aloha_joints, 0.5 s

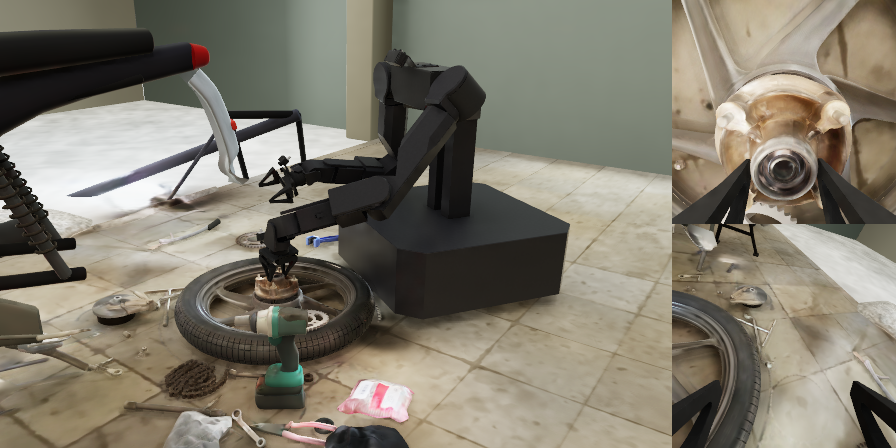R joints 3 12 4 -105 5 3 31, 446 -241 307, 94 0 -35, 11 -95 30, 99. L joints 44 -8 -53 41 25 -42 -54, 500 59 137, 5 -19 -98, -94 -33 1, 50. Camera 917 1678 908, -33 -88 -34, -94 35 0
[0.777, -0.143, -0.927, 0.709, 0.431, -0.739, -0.949, 0.50, 0.058, 0.216, 0.068, -1.827, 0.080, 0.055, 0.543, 0.99]

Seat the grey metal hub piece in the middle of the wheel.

[0.772, -0.138, -0.933, 0.691, 0.421, -0.738, -0.929, 0.10, 0.058, 0.216, 0.068, -1.827, 0.080, 0.055, 0.543, 0.99]
